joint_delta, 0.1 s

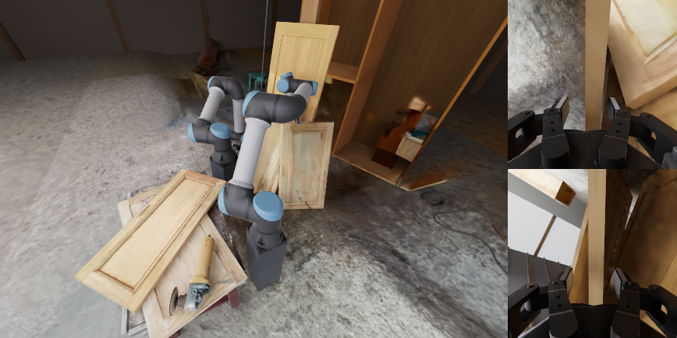R joints -241 -23 116 -93 -158 -30, -242 -470 -149, -50 87 0, -75 -43 -50, 47. L joints -315 -44 49 -83 -114 -113, -504 -244 200, -16 41 -90, -36 -87 -33, 46. Camera 256 740 842, -31 -69 -66, -91 41 0

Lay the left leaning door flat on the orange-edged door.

R500500500500500500501 L492495534465499493501
